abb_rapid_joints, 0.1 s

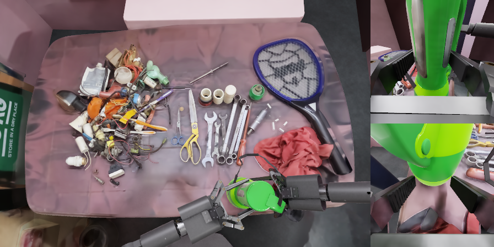R joints -67 71 84 -74 70 98 -88, 486 -169 26, -7 76 -65, 100 9 0, 68. L joints -88 -100 139 -100 -27 26 35, 485 -141 150, 47 -88 -9, -88 -47 -2, 61. Camera 493 -10 806, 25 8 -97, 7 -100 -7
T_ROB_R: MoveAbsJ [-66.9,70.8,83.8,-74.4,70.2,97.7,-88.0], vmax, fine, tool0;
T_ROB_R: g_MoveTo 68.3;
T_ROB_L: MoveAbsJ [-87.8,-99.9,139.4,-99.9,-27.0,25.7,35.3], vmax, fine, tool0;
T_ROB_L: g_MoveTo 60.9;

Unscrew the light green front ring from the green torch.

T_ROB_R: MoveAbsJ [-75.9,70.1,87.6,-86.9,69.6,92.2,-78.1], vmax, fine, tool0;
T_ROB_R: g_MoveTo 64.8;
T_ROB_L: MoveAbsJ [-80.7,-105.6,139.3,-100.7,-12.6,23.3,29.7], vmax, fine, tool0;
T_ROB_L: g_MoveTo 20.6;
